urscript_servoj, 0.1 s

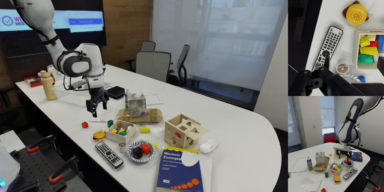R joints 36 16 -28 -147 18 160 66, 447 39 218, 0 0 -100, 96 27 0, 80. Camera 34 -595 659, 70 57 -43, 63 -78 -1
servoj([0.6308, 0.2814, -0.4813, -2.5572, 0.3186, 2.7916, 1.1471])
rq_move(22)

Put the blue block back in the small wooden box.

halt
